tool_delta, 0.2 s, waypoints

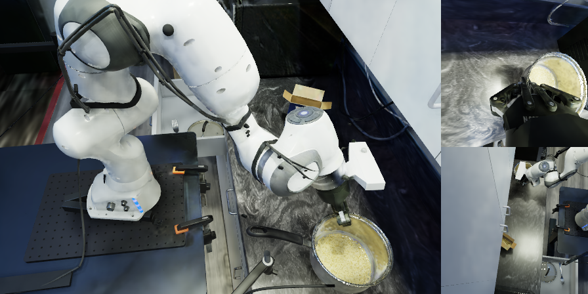R 311 707 381, 45 88 -17, -6 -16 -99, 8. Camera 869, 0 75 66, 100 0 0

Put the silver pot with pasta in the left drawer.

R499512481494499498492
